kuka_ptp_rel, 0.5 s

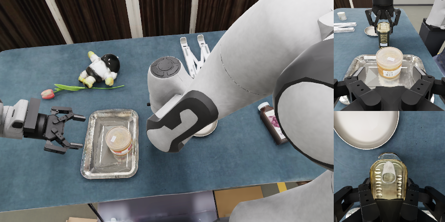R joints -9 8 36 -154 -16 160 86, 359 -44 69, 1 0 -100, -100 0 -1, 51. L joints 6 11 20 -148 -57 106 116, 345 223 124, -2 -87 -50, -100 2 0, 85. Camera 4 -16 824, 49 -4 -87, -10 -100 -1

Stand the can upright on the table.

R: PTP_REL {A1 -1.39, A2 -4.33, A3 3.13, A4 -0.45, A5 8.24, A6 -2.69, A7 -5.83}
R: GRIP(10.6)
L: GRIP(84.8)
